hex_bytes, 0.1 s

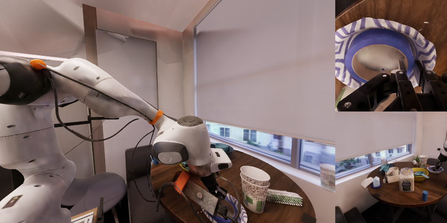R 158 364 385, 28 93 25, -67 0 74, 18. Camera 401, 0 7 100, 100 2 0

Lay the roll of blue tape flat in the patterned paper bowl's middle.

7EE8037DC800800800CA3
